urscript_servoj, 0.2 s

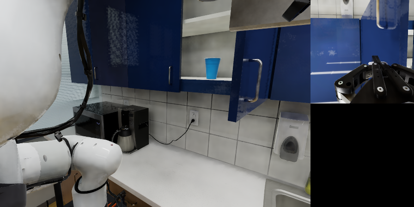R joints 18 -71 -52 -99 -5 111 -48, 177 -464 804, 96 7 -25, -8 100 0, 1. Camera -249 -474 696, 79 58 -21, 60 -80 0
servoj([0.3110, -1.2406, -0.8991, -1.7196, -0.0949, 1.9434, -0.8398])
rq_move(251)

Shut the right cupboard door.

servoj([0.3158, -1.2227, -0.8681, -1.7250, -0.0779, 1.9077, -0.8204])
